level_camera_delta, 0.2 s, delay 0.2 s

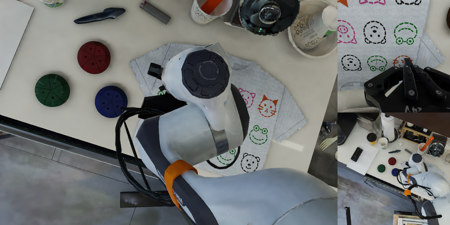R 127 798 88, 2 100 8, -95 -1 32, 2. Camera 1010, 15 99 1, 99 -15 0

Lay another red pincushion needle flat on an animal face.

R507515506501500499498
